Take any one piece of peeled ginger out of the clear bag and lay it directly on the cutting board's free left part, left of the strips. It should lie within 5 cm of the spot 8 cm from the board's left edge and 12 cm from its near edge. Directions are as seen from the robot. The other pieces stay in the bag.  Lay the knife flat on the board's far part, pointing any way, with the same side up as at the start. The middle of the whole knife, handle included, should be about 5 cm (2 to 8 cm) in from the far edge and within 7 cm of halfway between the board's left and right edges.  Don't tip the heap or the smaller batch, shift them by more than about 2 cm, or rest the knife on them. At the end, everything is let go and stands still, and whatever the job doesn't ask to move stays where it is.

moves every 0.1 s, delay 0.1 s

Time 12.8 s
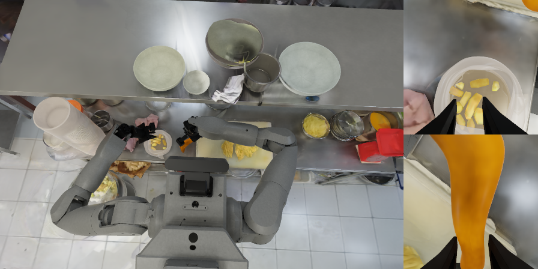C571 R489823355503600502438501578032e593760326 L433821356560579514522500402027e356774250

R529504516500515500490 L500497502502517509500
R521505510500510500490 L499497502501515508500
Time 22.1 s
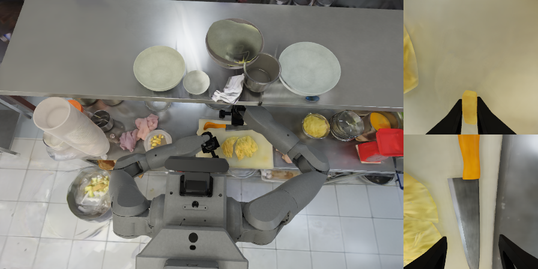C571 R550823380499600500506500600052e624760300 L516842343514599506408515463015e408797299

L497502505
L497501503
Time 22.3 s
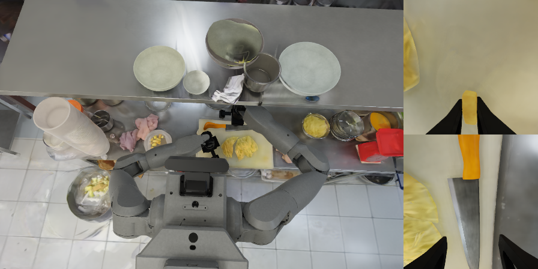C571 R550823380499600500506500600052e624760300 L516842344514599506409515462015e408797299

L497501503
L497500503
L497500503
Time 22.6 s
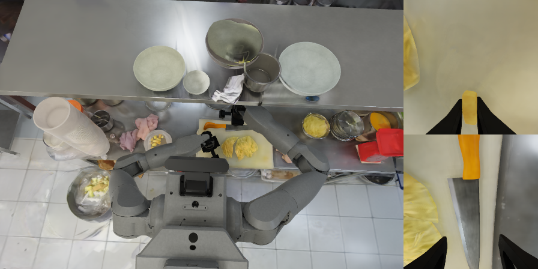C571 R550823380499600500506500600052e624760300 L516842345515599506409516462015e408797299

L498500501
hold
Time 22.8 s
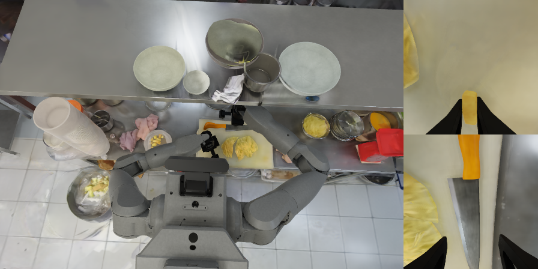C571 R550823380499600500506500600052e624760300 L515842345515599506409516462015e408797299

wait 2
L500500500501500500519
L500500500500500500519
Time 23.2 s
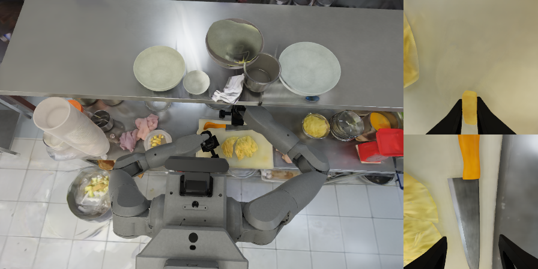C571 R550823380499600500506500600052e624760300 L515842345515599507409516462016e407797299

L501500499500500500517
L502499498
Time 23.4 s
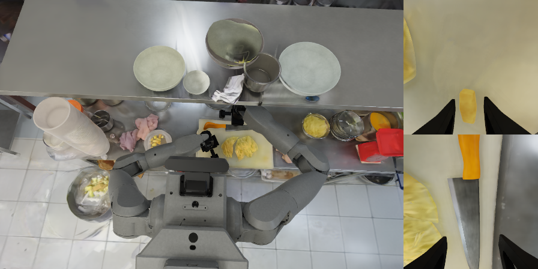C571 R550823380499600500506500600052e624760300 L514843346514599507409516462031e407796299

L503498498
L503499499
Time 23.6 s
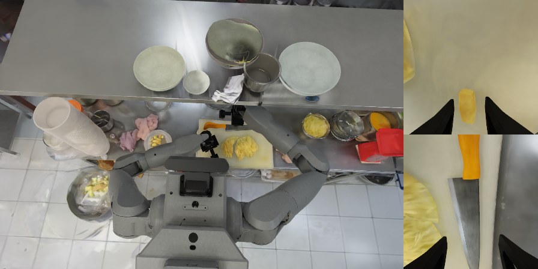C571 R550823380499600500506500600052e624760300 L514843346514599507409516462032e407796299

L502499499
L499477500
L497455500
L490442501
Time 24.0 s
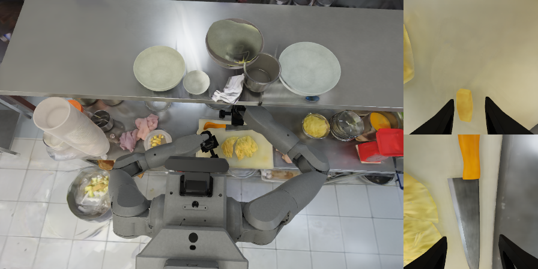C571 R550823380499600500506500600052e624760300 L514839344513599506409514462032e407796300

L478442507e473471524
L480469504e476476518
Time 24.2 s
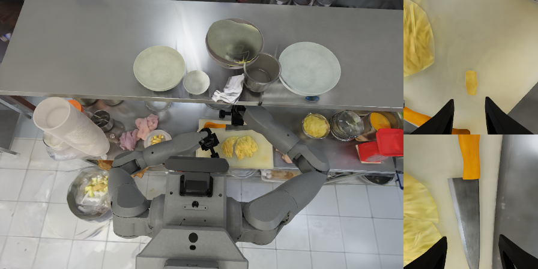C571 R550823380499600500506500600052e624760300 L513827344515599506409516462032e405793303

L487488505
L495499504
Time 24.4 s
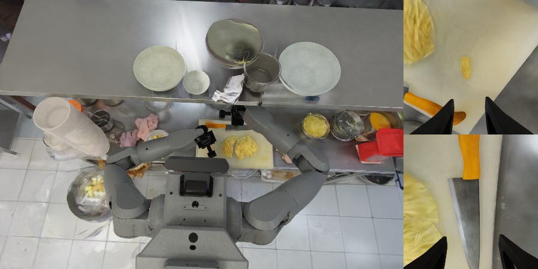C571 R550823380499600500506500600052e624760300 L509821346514599507409516462032e400789307

L501502498
hold
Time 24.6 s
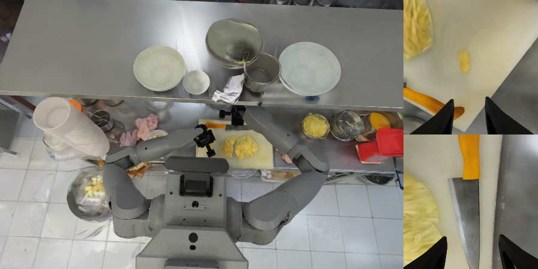C571 R550823380499600500506500600052e624760300 L508821347514599508409516462032e400788307

hold
hold
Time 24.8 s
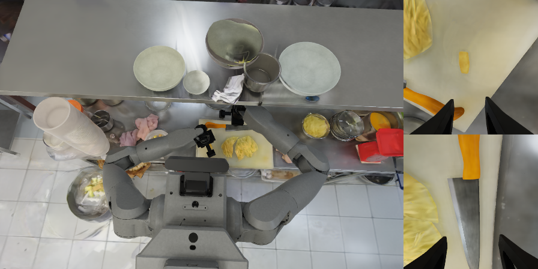C571 R550823380499600500506500600052e624760300 L508821346514599508409516462032e400788307

hold
hold
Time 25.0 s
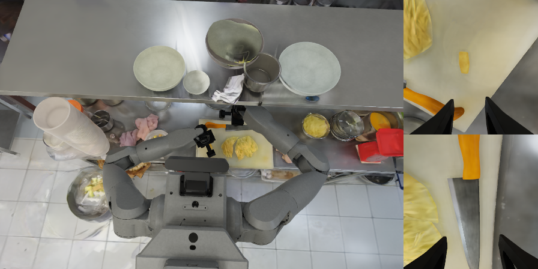C571 R550823380499600500506500600052e624760300 L508821346514599508409516462032e400788307

hold
hold
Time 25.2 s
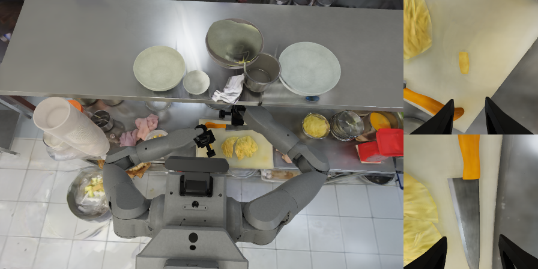C571 R550823380499600500506500600052e624760300 L508821346514599508409516462032e400788307

hold
hold
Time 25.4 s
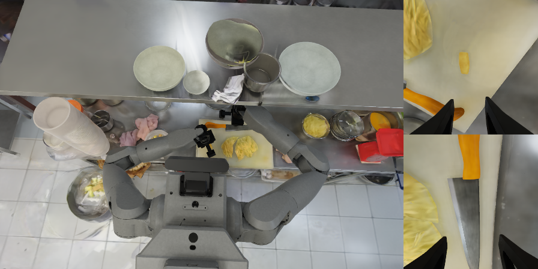C571 R550823380499600500506500600052e624760300 L508821346514599508409516462032e400788307

hold
hold
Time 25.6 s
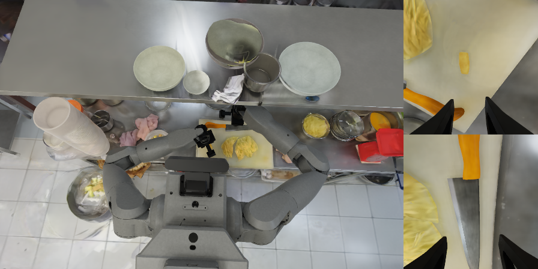C571 R550823380499600500506500600052e624760300 L508821346514599508409516462032e400788307

hold
hold
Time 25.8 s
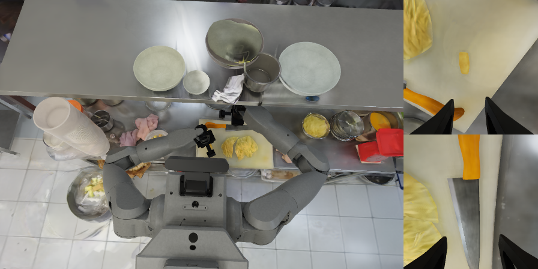C571 R550823380499600500506500600052e624760300 L508821346514599508409516462032e400788307

done
